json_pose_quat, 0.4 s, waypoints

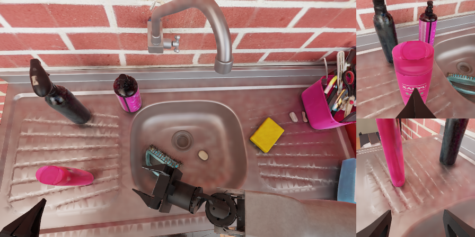R 365 121 119, 40 84 -35, 90 -44 -3, 57. L 332 320 196, 86 -33 -38, -36 -93 0, 0. Camera 349 82 662, 30 -13 -94, -10 -99 10
{"right": {"position": [0.365, 0.121, 0.119], "rotation": [0.310, -0.702, -0.429, -0.476], "gripper": 0.057}, "left": {"position": [0.332, 0.320, 0.196], "rotation": [0.101, 0.816, -0.153, 0.547], "gripper": 0.000}}

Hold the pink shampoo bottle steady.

{"right": {"position": [0.355, 0.173, 0.142], "rotation": [0.351, -0.650, -0.433, -0.518], "gripper": 0.064}, "left": {"position": [0.334, 0.322, 0.196], "rotation": [0.100, 0.815, -0.143, 0.553]}}
